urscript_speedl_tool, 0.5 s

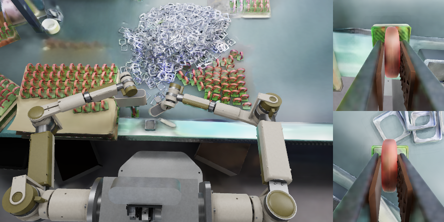R -38 1238 442, -17 94 29, 85 -1 52, 11. L -172 1224 418, 2 98 -18, 100 -1 7, 11. Camera 1313, 0 95 32, 100 0 0

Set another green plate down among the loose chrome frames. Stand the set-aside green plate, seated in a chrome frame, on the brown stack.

speedl(in_tool([0.031, -0.064, 0.014, 0.02, -0.01, -0.09]), a=5) # right
rq_move(255) # right
speedl(in_tool([-0.115, -0.136, -0.167, 0.03, 0.01, 0.12]), a=5) # left
rq_move(255) # left
